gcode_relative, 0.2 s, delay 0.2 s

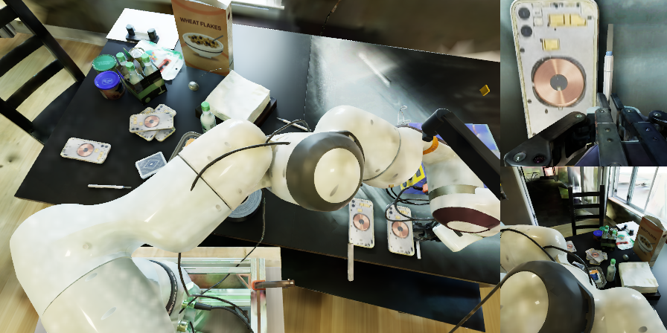R 148 -722 21, -1 2 -100, -19 -98 -2, 8. Camera -10 -188 809, 44 -3 -90, 0 -100 4

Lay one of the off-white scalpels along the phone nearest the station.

G91 G1 X0.5 Y-0.7 Z-1.6 A0.1 B0.4 C0.1 S0.0
